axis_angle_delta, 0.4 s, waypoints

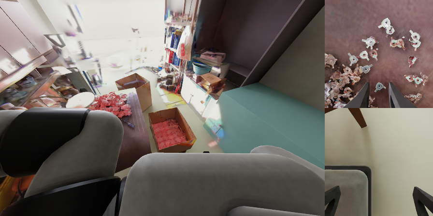R 240 -274 -283, 38 1 -93, 0 -100 -1, 89. L 311 446 16, 18 -14 -97, -60 -80 0, 24. Base. Camera 65 62 563, 69 0 -72, 1 -100 1

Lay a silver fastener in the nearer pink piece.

right position: 0.0 0.0 0.0; rotation: -0.38 0.39 -0.84 0.1; gripper: 8.9
left position: -0.1 -0.1 -0.5; rotation: -0.67 0.74 -0.09 0.3; gripper: 2.3
